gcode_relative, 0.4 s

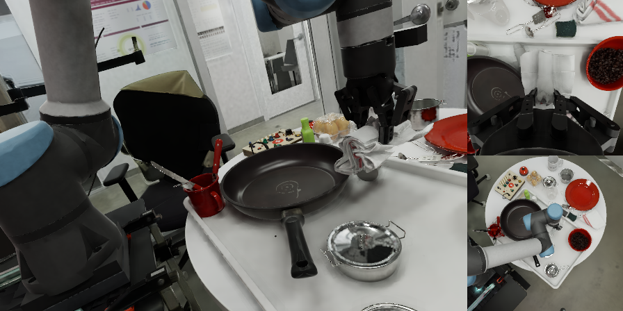R 538 -136 152, 0 0 -100, 10 -100 0, 28. Camera 178 -471 350, 27 90 -35, 88 -38 -28

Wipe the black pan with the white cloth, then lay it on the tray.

G91 G1 X7.6 Y-17.6 Z-58.5 A0.1 B0.1 C1.4 S0.1
